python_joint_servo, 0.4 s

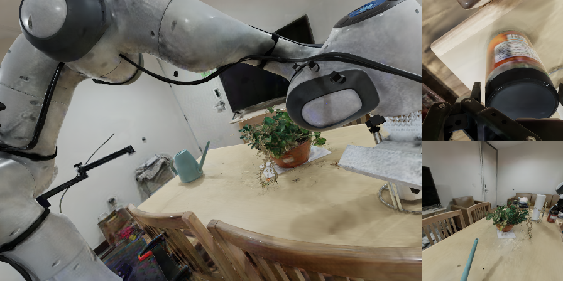R joints -21 48 -21 -94 41 149 -52, 569 -469 103, 25 -8 -96, 29 96 0, 84. Camera 159 -549 426, 47 85 -22, 75 -52 -40
arm.servo_j([-0.375, 0.833, -0.369, -1.634, 0.724, 2.599, -0.915])
arm.gripper.move(0.084)

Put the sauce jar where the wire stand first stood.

arm.servo_j([-0.406, 0.834, -0.333, -1.630, 0.754, 2.631, -0.945])
arm.gripper.move(0.080)
